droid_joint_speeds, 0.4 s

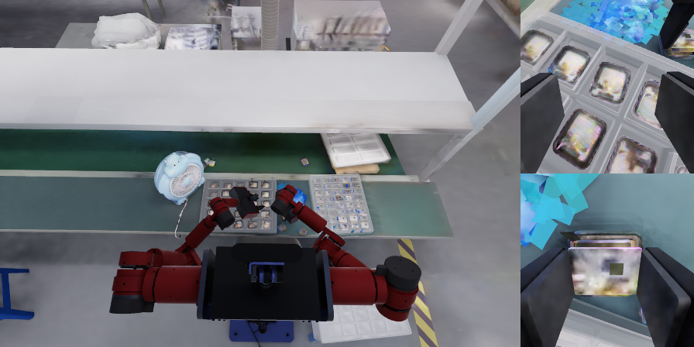R joints 142 -119 43 51 23 -104 -62, 379 -109 31, -1 0 -100, -89 -46 1, 36. L joints -97 -107 141 -102 -3 75 11, 421 28 87, 32 -62 -71, -89 -46 0, 55. Camera -99 12 1324, 48 0 -88, 1 -100 0

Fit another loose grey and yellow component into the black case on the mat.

[-0.01, 0.00, -0.02, -0.05, 0.01, 0.06, -0.01, 0.62, 0.00, 0.00, 0.00, 0.00, 0.00, 0.00, 0.00, 0.28]
